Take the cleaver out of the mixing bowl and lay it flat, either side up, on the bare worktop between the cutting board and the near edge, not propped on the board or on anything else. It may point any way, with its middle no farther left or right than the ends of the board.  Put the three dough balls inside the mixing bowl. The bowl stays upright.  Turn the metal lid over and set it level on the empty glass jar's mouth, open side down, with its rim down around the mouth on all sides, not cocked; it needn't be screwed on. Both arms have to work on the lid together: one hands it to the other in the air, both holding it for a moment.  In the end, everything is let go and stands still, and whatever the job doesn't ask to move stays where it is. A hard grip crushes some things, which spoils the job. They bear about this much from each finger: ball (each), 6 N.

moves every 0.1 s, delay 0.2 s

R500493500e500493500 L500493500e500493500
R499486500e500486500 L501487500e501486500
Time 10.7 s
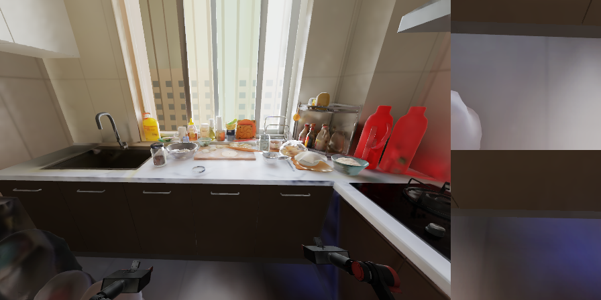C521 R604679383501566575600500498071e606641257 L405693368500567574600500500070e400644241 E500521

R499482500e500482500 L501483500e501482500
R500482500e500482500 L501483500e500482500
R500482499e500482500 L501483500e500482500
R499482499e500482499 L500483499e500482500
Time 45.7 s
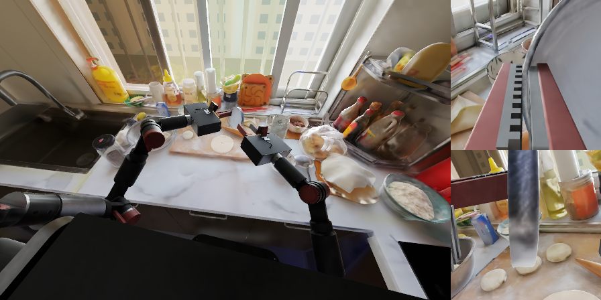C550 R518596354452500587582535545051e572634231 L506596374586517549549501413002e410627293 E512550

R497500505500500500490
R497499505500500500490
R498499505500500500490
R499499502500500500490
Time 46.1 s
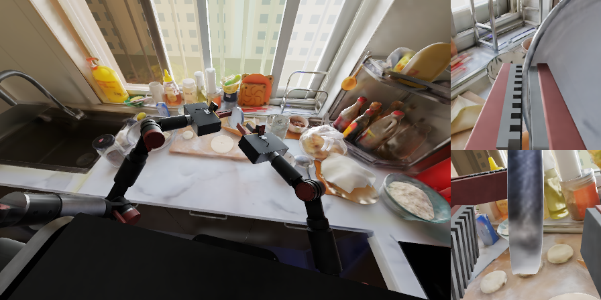C550 R517596356451500587582535546037e571633232 L506596374586517549549501413002e410627293 E512550

R499500500500500500490
R499500500500500500490
R500499500500500500490
R501499500500500500490
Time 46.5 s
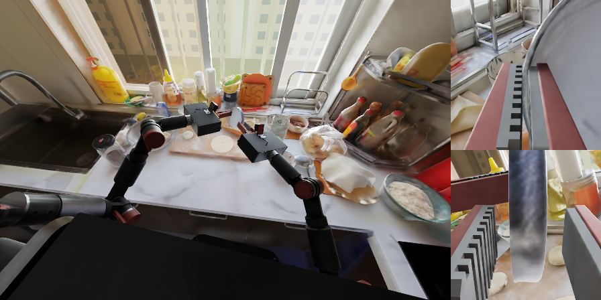C550 R516596357451500587582535546023e571633233 L506596374586517549549501413002e410627293 E512550

R500500500500500500492
R500500500500500500493
R500500500500500500494
R500500500500500500495
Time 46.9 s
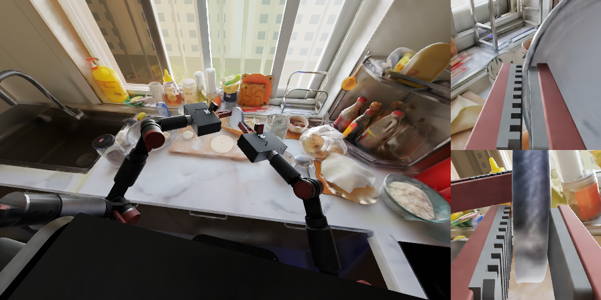C550 R516596357451500587582535546013e571633233 L506596374586518549549501413002e410627293 E512550

R500500500500500499495
R500499500500500500505
hold
hold
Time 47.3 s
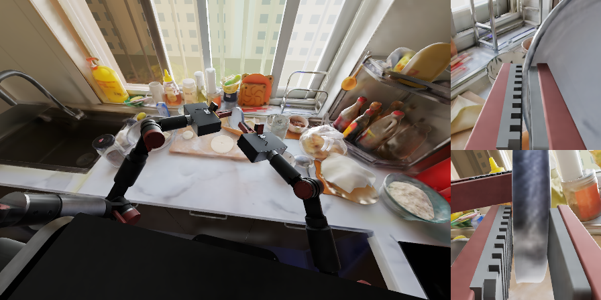C550 R516596357451500587582535546013e571633233 L506596374586518549549501413002e410627293 E512550

hold
L500500500500500500516
L501499500500500500516
L500499500500500500509
hold
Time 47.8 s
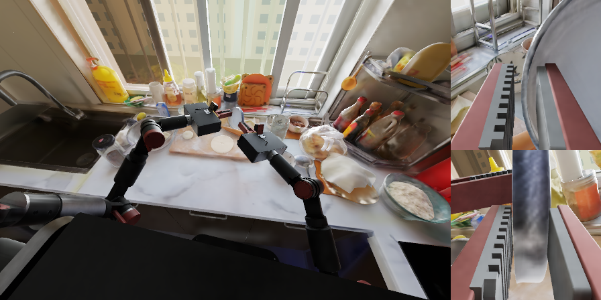C550 R516596357451500587582534546013e571633233 L506596374586517549549501413013e410627293 E512550

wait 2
L495499497
L489498494
L477497489
L467496484
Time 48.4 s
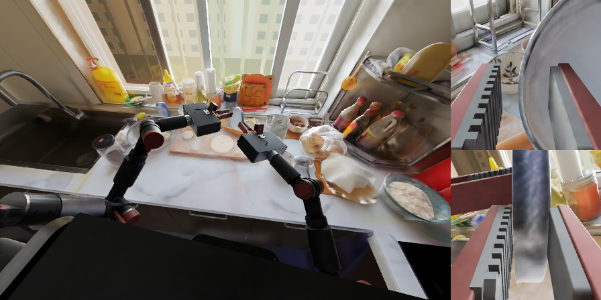C550 R516596357451500587582534546013e571633233 L505595373586517549549501413018e408627292 E512550

R501500501500501497500 L456501488492495506505
R503500502500501494500 L449506494484490511505
R507501505499503489500 L445506499482488513507
R510501507499504484500 L443508500481488514505
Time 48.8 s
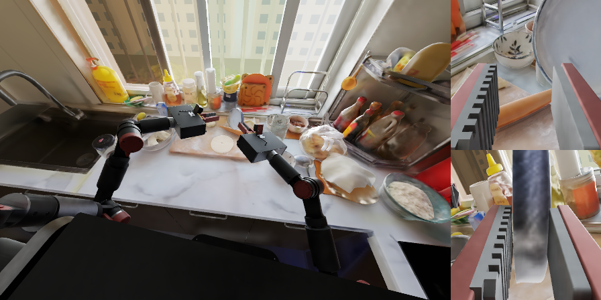C550 R516596357452502588583532545013e570632234 L490595368582526551554495416021e399626291 E512550

R512500508499505480500 L442508500481488515507
R515500509499506476500 L442508500481488515505
R517500509499506474500 L443507500482487514507
R517500510499506474500 L443507499482487514505
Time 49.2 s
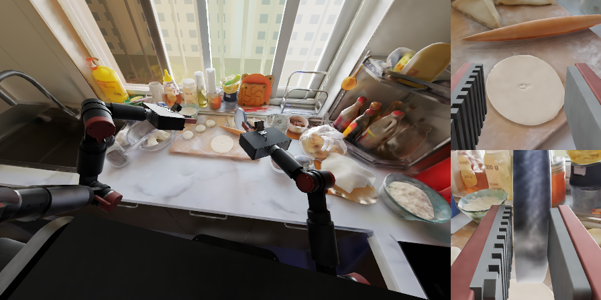C550 R521597360460515590591510539013e567629238 L465600368564557552570485430031e390616302 E512550

R517499510499506474500 L442507499481488514507
R516499510499507474500 L442506499480488514505
R517499510499507474500 L443506499480487514507
R516500510499506473500 L443506499481487514505
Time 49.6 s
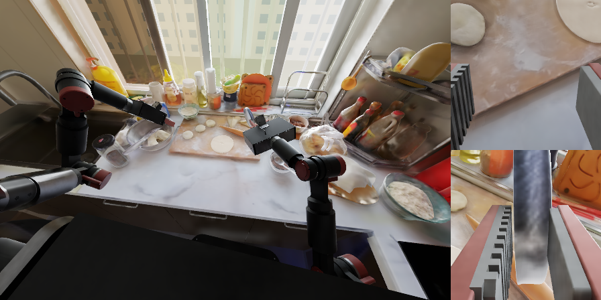C550 R529597364477529593592474531013e565624247 L441604367540582541585484450040e383601312 E512550

R517500510499506473500 L446509499481488514507
R517499510499507474500 L449512500481488514505
R517499510499507474500 L451522503488492509500
R517499510499506474500 L452530505495497503500
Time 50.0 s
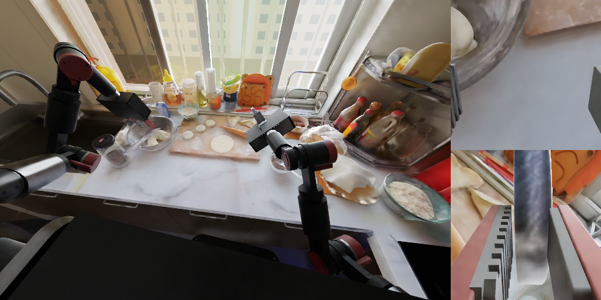C550 R536598368499536593577441523013e564619255 L417608367515597519595491470050e378590316 E512550

R517499510498506474500 L461533506
R517499510498507473500 L470531506
R516498509499506474500 L480523504
R516498509499506475500 L487515502
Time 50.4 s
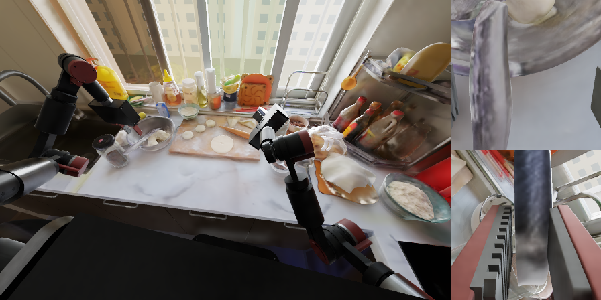C550 R543599373522535591550416519013e565614262 L400620369509599512597494475051e370590312 E512550

R514498508499505478500 L495507501
R511498507500504481500 L498502500
R508499505500503487500
R505499503500502492500
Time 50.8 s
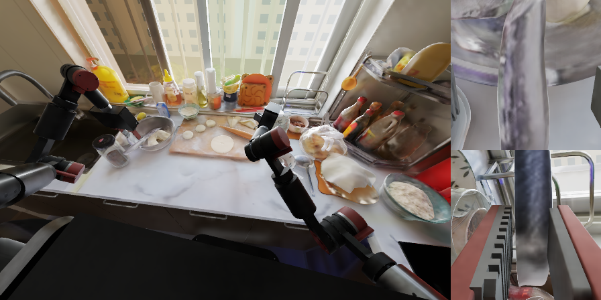C550 R549598376540525588520404518013e565610266 L395626370509599512597494476051e368592309 E512550

R502499501500501497500
Re495500497
Re496501497
hold
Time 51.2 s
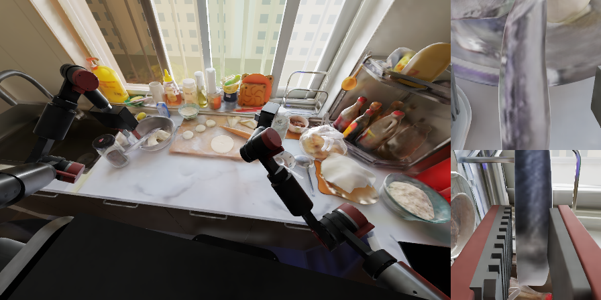C550 R551598377545521587511402518013e565609267 L395626370509599512597494476051e368592309 E512550

hold
hold
R504503502
R508506505499500500500
R516513510497500501500
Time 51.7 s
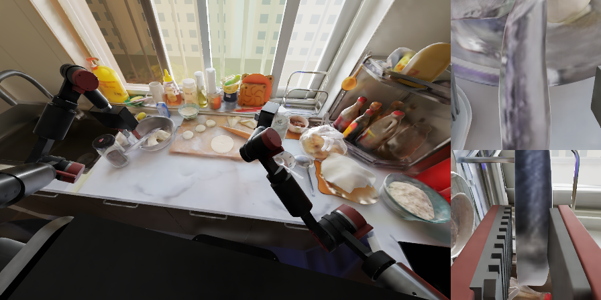C550 R551598377545521587511402518013e565609267 L395626370509599512597494476051e368592309 E512550

R522519514497500501500
R525521515497500501500
R525521515497500502500e508504499
R518515511e503502498
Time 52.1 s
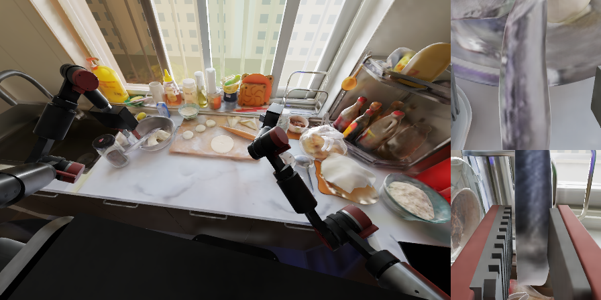C550 R558604382544524586511403521013e568610267 L395626370509599512597494476051e368592309 E512550

R511510507498501501500
R506504503
hold
hold
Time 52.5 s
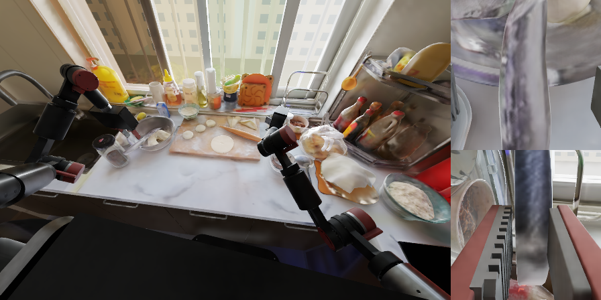C550 R565610386544528585514404525013e571611267 L395626370509599512597494476051e368592309 E512550

hold
R500505501
R500511501
R499511499501500499500
R498509496
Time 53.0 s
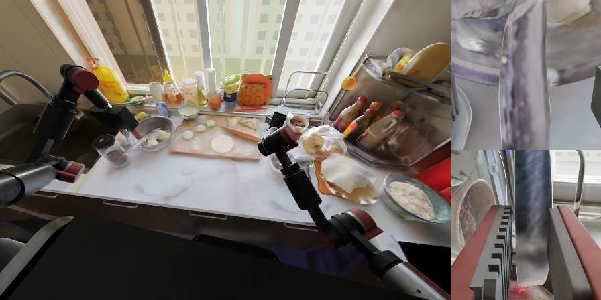C550 R565611386544528585514404525013e571612267 L395626370509599512597494476051e368592309 E512550

R498506495503500499500
R498505495504500498500
R498507497507500496500
R499509498510500495500
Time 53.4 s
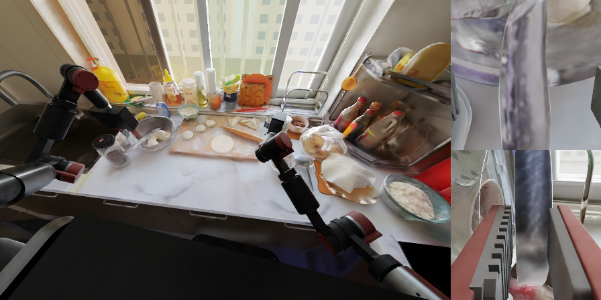C550 R564615385545525586512403522013e571614265 L395626370509599512597494476051e368592309 E512550

R500511498510499494500
R500510498510500494500
R500508499508500495500
R499506499506500495500
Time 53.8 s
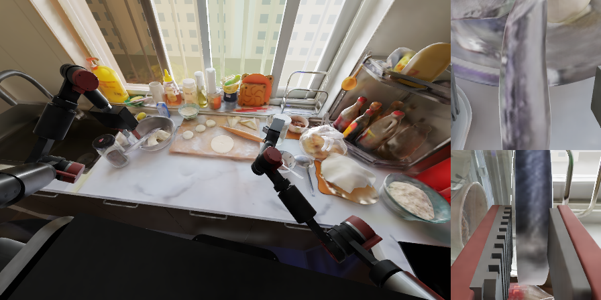C550 R564618384546509589506400507013e573618262 L395626370509599512597494476051e368592309 E512550

R500503499503500498500
hold
hold
hold
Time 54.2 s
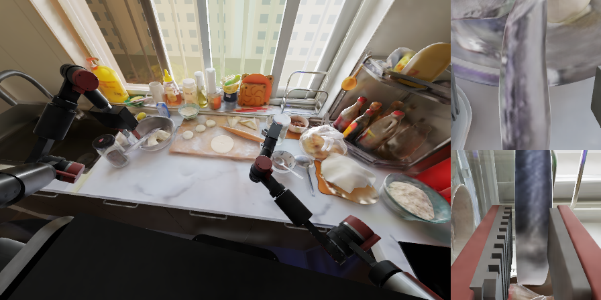C550 R563619384546499589501400499013e573618261 L395626370509599512597494476051e368592309 E512550

R499501500500500500514
R500501500500500500512
R500500500500500500506
hold
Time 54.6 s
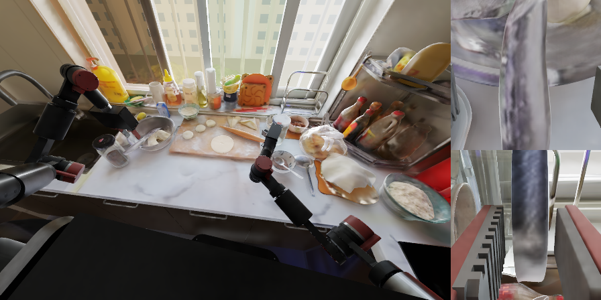C550 R564620384546500589500400500022e573618261 L395626370509599512597494476051e368592309 E512550

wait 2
R497499495
R495499490
R486500484
R478501480
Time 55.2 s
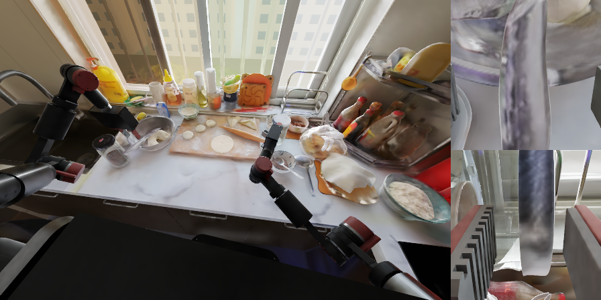C550 R563621382546501589501400500025e572619260 L395626370509599512597494476051e368592309 E512550

R471500481
R469500484
R475499489
R484499493
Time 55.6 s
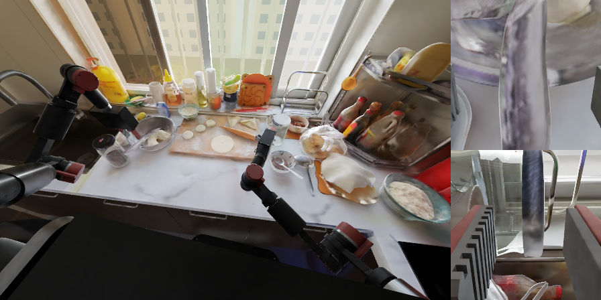C550 R554621375546501589501400500025e568620257 L395626370509599512597494476051e368592309 E512550

R492500497
R498500500
hold
hold
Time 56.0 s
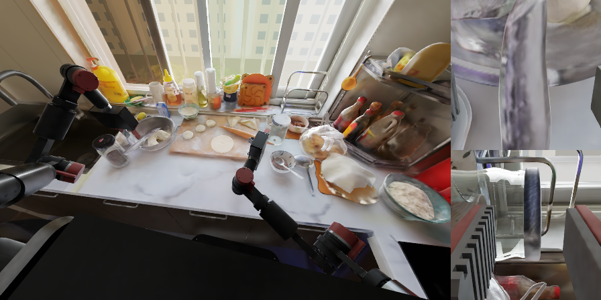C550 R548621372546501589501400500025e563619256 L395626370509599512597494476051e368592309 E512550

hold
L501504502
L501508504
L502514505500501500489
L503519505500502500489
L502519504500501500494
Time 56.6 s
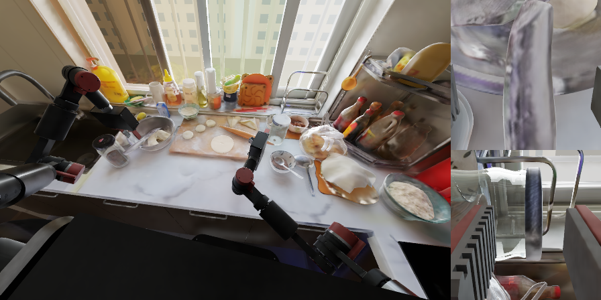C550 R548621372546501589501400500025e563619256 L395628371509599512597495476048e368593308 E512550

L501518503
L501515502
L501512501
L501506500500500500460
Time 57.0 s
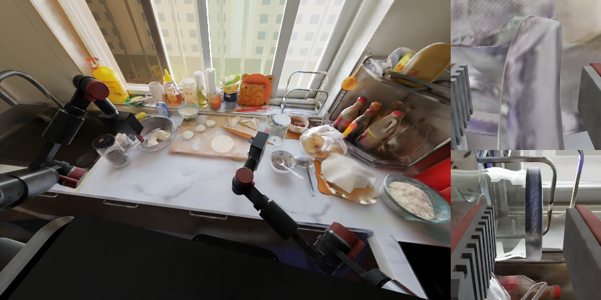C550 R548621372546501589501400500025e563619256 L396635373509599512597495475041e368596307 E512550

L501502500500500500460
L500500500500500500470
L500500500500500500474
L500500500500500500474
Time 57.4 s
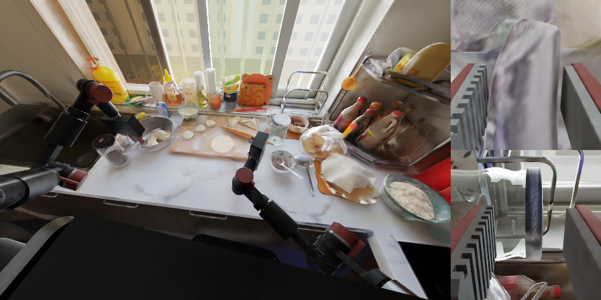C550 R548621372546501589501400500025e563619256 L396638373509599512597495475027e369597307 E512550

L500500500500500500474
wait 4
L500493500501500500490
L500487500502500500490
L500475501505500499490
L500465501507500498490
L505455498510501497490
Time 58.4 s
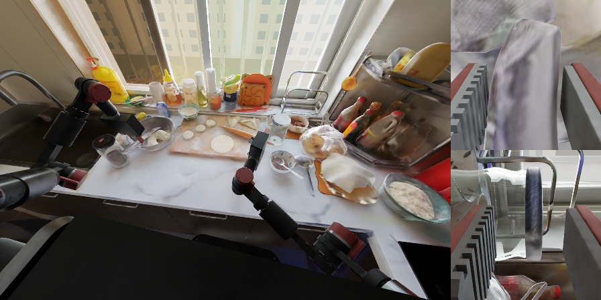C550 R548621372546501589501400500025e563619256 L396634373509599514596495474027e368596307 E512550

L510449495512501497490
L516465492510512499490
L520483489508523502490
L525494486506525503490
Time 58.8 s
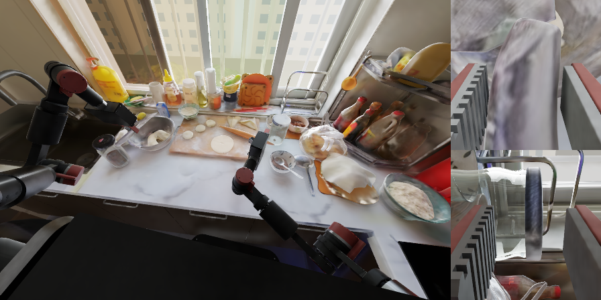C550 R548621372546501589501400500025e563619256 L400616372513595528595496469027e367594307 E512550

L528498484506525503490
L530501482506526503490
L531503482506525503490
L531506483506525503490
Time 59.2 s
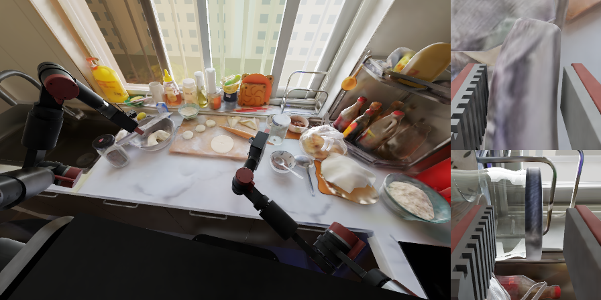C550 R548621372546501589501400500025e563619256 L410614365520593531577504437027e366595305 E512550

L530509483506526503490
L534515480506525503490
L540520477505525503490
L542528475505524502490
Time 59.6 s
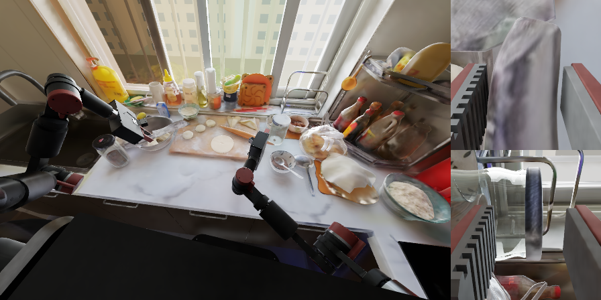C550 R548621372546501589501400500025e563619256 L423617358528591530547514413027e367599303 E512550

L542535475505523502490
L542538475505523503490
L541539476505522502490
L534538480504518502490
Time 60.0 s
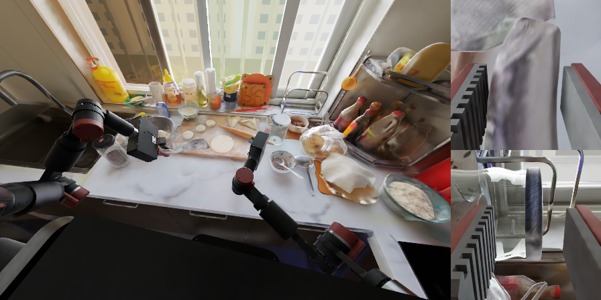C550 R548621372546501589501400500025e563619256 L441630348534591526512523403027e370607300 E512550

L526537484503514501490
L514532491502508500490
L504527497
L500520500
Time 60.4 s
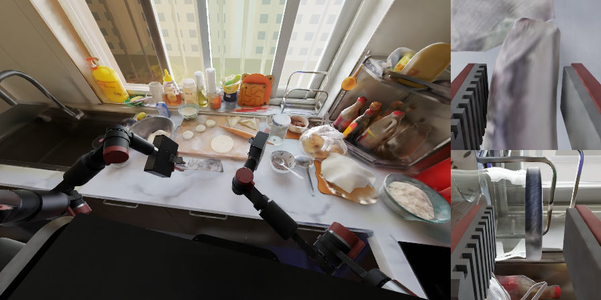C550 R548621372546501589501400500025e563619256 L454646340538590522488528405027e374615294 E512550

L500515500
L500507500
L500502499
hold
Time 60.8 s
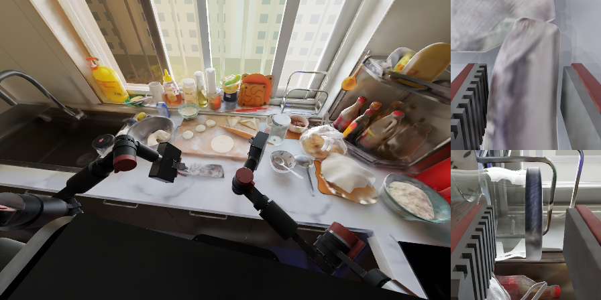C550 R548621372546501589501400500025e563619256 L454653340538590521487528405027e373618290 E512550

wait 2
L500499501500500500514
L500499500500500500505
L500498500500500500507
hold
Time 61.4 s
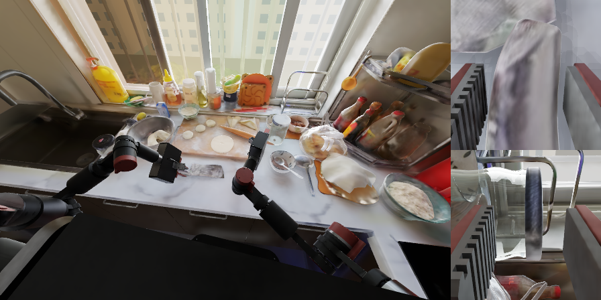C550 R548621372546501589501400500025e563619256 L454653340538590522487529405032e373618290 E512550

hold
hold
hold
hold
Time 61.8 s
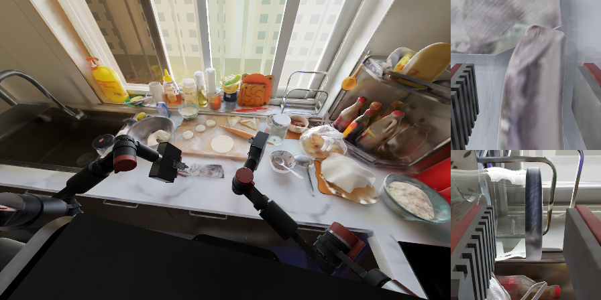C550 R548621372546501589501400500025e563619256 L454653340538590522487529405036e373618290 E512550

L500495500500500500505
L500491500500500500505
L500483501500500500515
L500477500500500500513
L499472509499498500522
L498470517498496500516
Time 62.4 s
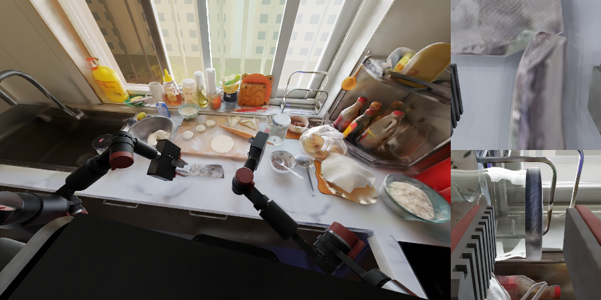C550 R548621372546501589501400500025e563619256 L454648340538590522487529405051e374616293 E512550

L496477537496489499508
L494486555493482499500
L493490560492481499500
L493491560492482498500
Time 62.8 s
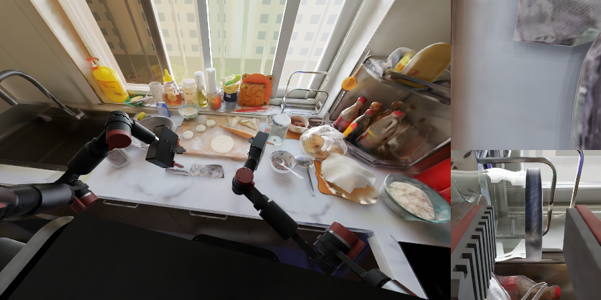C550 R548621372546501589501400500025e563619256 L453638351536591521499523403070e378610303 E512550

L494491560492481498500
L494490561492481498500
L494490560492482498500
L495490558493482498500
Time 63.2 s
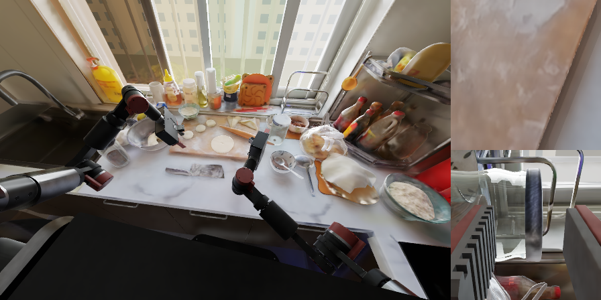C550 R548621372546501589501400500025e563619256 L449636377532593519527510404070e388600314 E512550

L497503542495488499500
L499515526497493500500
L500518511499496500500
L501514503
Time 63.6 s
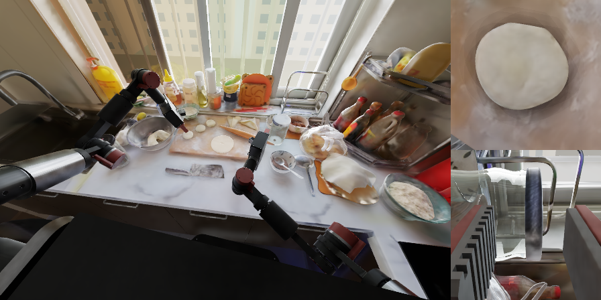C550 R548621372546501589501400500025e563619256 L447636398530594517548501412070e398589323 E512550

L500509500
L499502500
hold
hold
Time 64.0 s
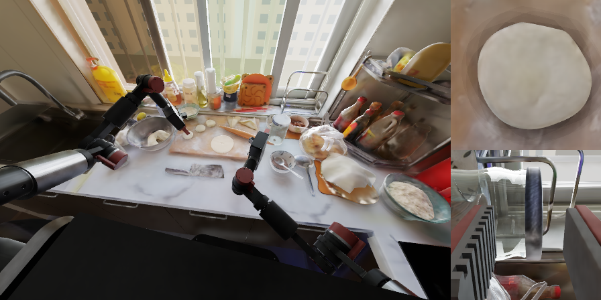C550 R548621372546501589501400500025e563619256 L447641399529594517549501413070e400590323 E512550

L503506500500499500500
L505513500500497500500
L505518499500497500500
L504520499500498500500
L502518500
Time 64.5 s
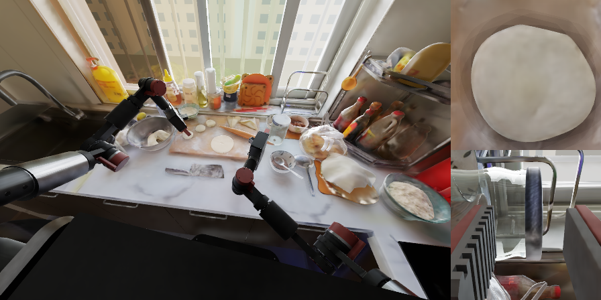C550 R548621372546501589501400500025e563619256 L448644399529594518552501414070e401591323 E512550

L501515500
L501508500500500500495
L500502499499500500495
L500499500500500500495
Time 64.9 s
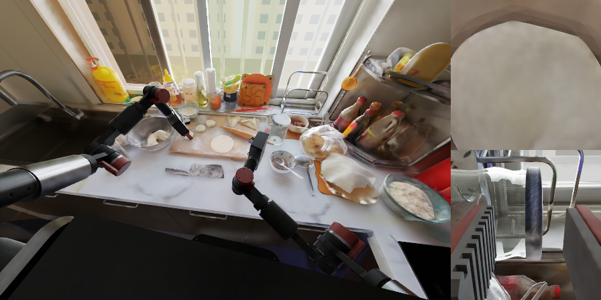C550 R548621372546501589501400500025e563619256 L449651399529594519553501415069e402594322 E512550

L500500501500500500495
L499500500500500500495
L500499500500500500495
L500500500500500500495
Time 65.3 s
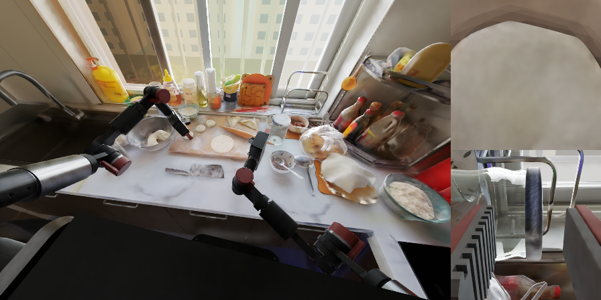C550 R548621372546501589501400500025e563619256 L449651399529594518553500415062e402594322 E512550

hold
hold
hold
hold
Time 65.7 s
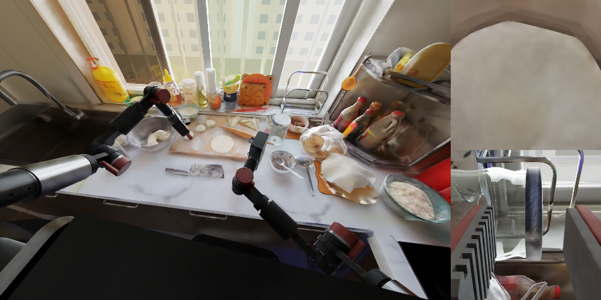C550 R548621372546501589501400500025e563619256 L449651399529594518553500415060e402594322 E512550

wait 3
L500495500
L500490500
L500480500
L500471500
L500467501
L500467500
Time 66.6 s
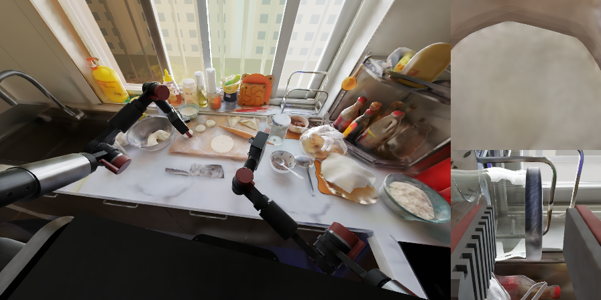C550 R548621372546501589501400500025e563619256 L449646399529594518552500415060e402592322 E512550

L501475500
L500484501
L500493500
L500498500
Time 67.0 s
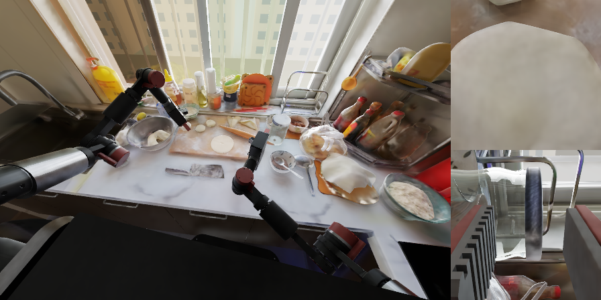C550 R548621372546501589501400500025e563619256 L449634399529594518552501415060e402587325 E512550

hold
hold
L494499499
L487499498499501501500
L473500496499502502500
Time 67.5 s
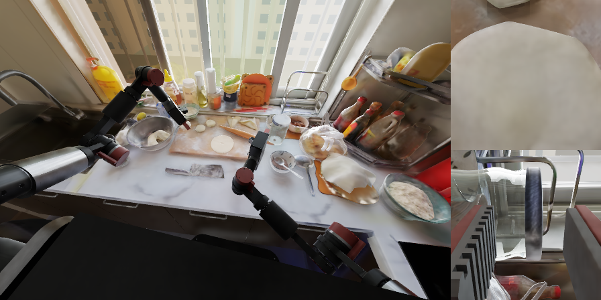C550 R548621372546501589501400500025e563619256 L449633399529594518553501415060e401587325 E512550

L462500494499502502500
L449500492499503502500
L440500491498504503500
L436500491498504503500
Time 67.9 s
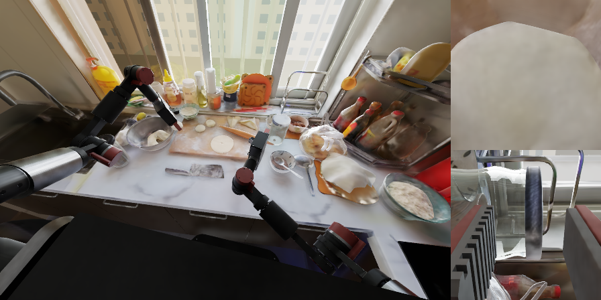C550 R548621372546501589501400500025e563619256 L436633397527595516550501413060e394587323 E512550

L436500491498504503500
L435501490498504504500
L435500490498504504500
L448514492498502502500
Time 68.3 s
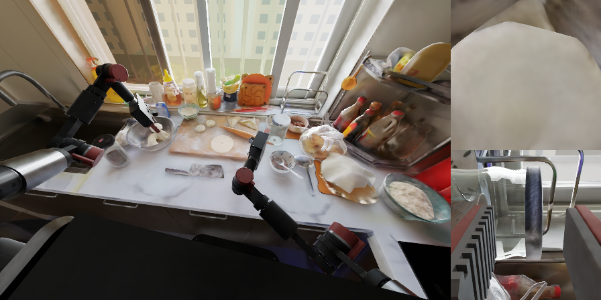C550 R548621372546501589501400500025e563619256 L410633394523596512543501410060e381585320 E512550

L462529494499502501500
L481533496
L494530499
L499522500
